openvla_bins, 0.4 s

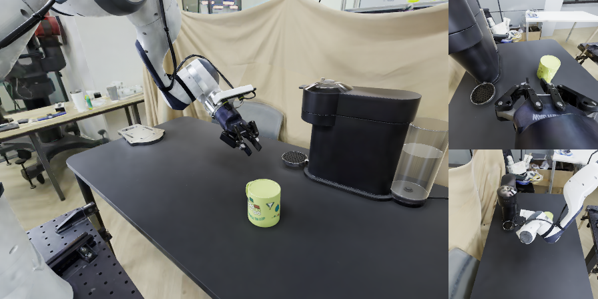R 90 -1 746, 56 75 -36, -79 33 -52, 33. Camera 472, -6 -89 -45

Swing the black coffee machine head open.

171 61 149 124 69 96 29
